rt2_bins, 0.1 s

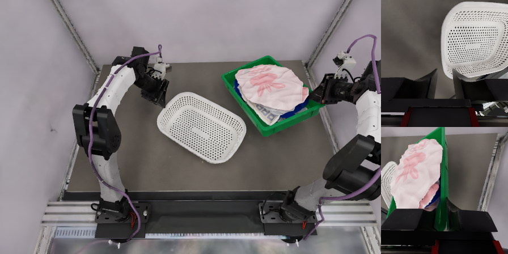R 381 -407 217, 73 36 -58, 24 -93 -26, 13. L 416 175 139, 20 -42 -89, -56 -79 24, 40. Camera -110 18 860, 49 3 -87, 0 -100 -4

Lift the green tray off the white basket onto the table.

0 133 124 121 129 128 122 255 128 128 128 128 128 128 137
